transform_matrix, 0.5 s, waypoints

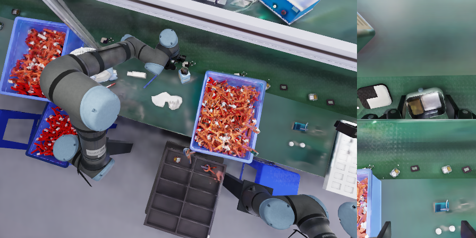R 375 -528 422, 47 2 -88, 0 -100 -2, 88. L 629 169 26, 20 -1 -98, 2 100 0, 53. Camera 149 1 1008, 15 4 -99, 29 -96 0
right matrix: 0.881 0.000 0.474 0.375 -0.009 -1.000 0.017 -0.528 0.474 -0.019 -0.880 0.422; gripper: 0.088
left matrix: -0.979 0.019 0.204 0.629 0.018 1.000 -0.007 0.169 -0.204 -0.003 -0.979 0.026; gripper: 0.053

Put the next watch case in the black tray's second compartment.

left matrix: -0.962 -0.032 0.273 0.504 -0.116 0.948 -0.295 0.191 -0.249 -0.315 -0.916 0.144; gripper: 0.014
